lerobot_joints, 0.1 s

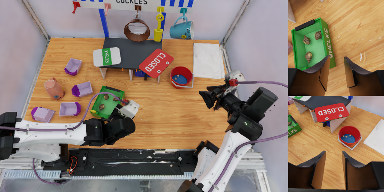R joints -39 37 45 -40 -67 -31, 221 -289 261, 82 53 -21, 54 -84 0, 33. L joints -77 76 40 -14 -48 -19, 178 50 105, 81 -24 -53, -46 -82 -33, 31. Camera -112 -39 855, 46 -1 -89, 0 -100 2
{"right_j1.pos": -38.7, "right_j2.pos": 37.4, "right_j3.pos": 45.0, "right_j4.pos": -40.5, "right_j5.pos": -67.5, "right_j6.pos": -31.3, "right_grip.pos": 39, "left_j1.pos": -77.5, "left_j2.pos": 76.1, "left_j3.pos": 39.9, "left_j4.pos": -14.1, "left_j5.pos": -48.3, "left_j6.pos": -19.2, "left_grip.pos": 37}

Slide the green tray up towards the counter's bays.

{"right_j1.pos": -38.7, "right_j2.pos": 37.4, "right_j3.pos": 45.0, "right_j4.pos": -40.5, "right_j5.pos": -67.5, "right_j6.pos": -31.3, "right_grip.pos": 40, "left_j1.pos": -76.0, "left_j2.pos": 58.4, "left_j3.pos": 30.7, "left_j4.pos": -32.9, "left_j5.pos": -39.5, "left_j6.pos": -39.6, "left_grip.pos": 37}
